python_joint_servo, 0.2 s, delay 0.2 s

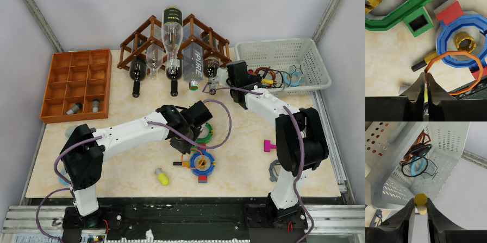R joints 19 103 70 -9 35 -68, 471 -285 142, 74 -35 -57, 56 -16 82, 14. L joints -57 107 85 -53 -6 -22, 215 -9 88, 22 -17 -96, -56 -83 1, 3. Camera -153 -37 957, 48 4 -87, 0 -100 -4
right.servo_j([0.330, 1.799, 1.217, -0.161, 0.609, -1.191])
right.gripper.move(0.014)
left.servo_j([-0.991, 1.866, 1.481, -0.921, -0.104, -0.381])
left.gripper.move(0.003)

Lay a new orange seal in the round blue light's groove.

right.servo_j([0.381, 1.844, 1.428, -0.699, 0.640, -0.753])
right.gripper.move(0.000)
left.servo_j([-1.031, 1.998, 1.563, -0.902, -0.128, -0.457])
left.gripper.move(0.000)
